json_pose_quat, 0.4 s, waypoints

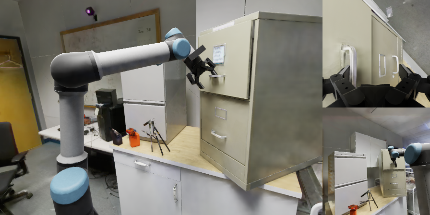R 579 -302 509, 21 -56 -80, -69 49 -53, 85. Camera -245 -558 594, 81 54 -23, 54 -84 -5
{"arm": {"position": [0.579, -0.302, 0.509], "rotation": [0.020, 0.393, -0.863, 0.316], "gripper": 0.085}}

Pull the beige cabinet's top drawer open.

{"arm": {"position": [0.554, -0.283, 0.512], "rotation": [0.023, 0.392, -0.863, 0.318]}}
